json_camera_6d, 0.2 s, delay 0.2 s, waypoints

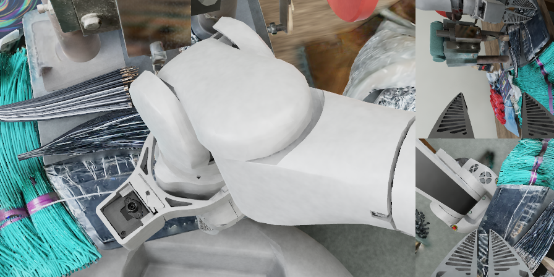R -10 76 789, -2 31 95, -62 -75 23, 21. L -266 85 576, 9 -78 61, -5 61 79, 119. Camera 803, 1 -30 -95
{"right": {"position": [-0.010, 0.076, 0.789], "rotation": [-0.788, 0.580, -0.208, -0.616, -0.753, 0.231], "gripper": 0.021}, "left": {"position": [-0.266, 0.085, 0.576], "rotation": [0.995, 0.099, -0.014, -0.050, 0.612, 0.789], "gripper": 0.119}}

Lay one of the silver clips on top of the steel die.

{"right": {"position": [-0.010, 0.082, 0.800], "rotation": [-0.792, 0.574, -0.205, -0.609, -0.760, 0.228], "gripper": 0.021}, "left": {"position": [-0.266, 0.085, 0.576], "rotation": [0.995, 0.099, -0.014, -0.050, 0.612, 0.789], "gripper": 0.119}}
